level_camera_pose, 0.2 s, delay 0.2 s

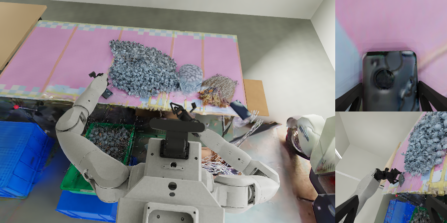R 62 1037 696, -65 -4 76, 28 92 28, 89. L -480 1196 963, -36 86 36, 69 -2 73, 70. Camera 1214, 2 84 54, 100 -2 0
R515759424435496576528592528089 L380799491464586536569498573070

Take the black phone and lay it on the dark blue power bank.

R515759424435496576528592528090 L375795486464586536569499572029
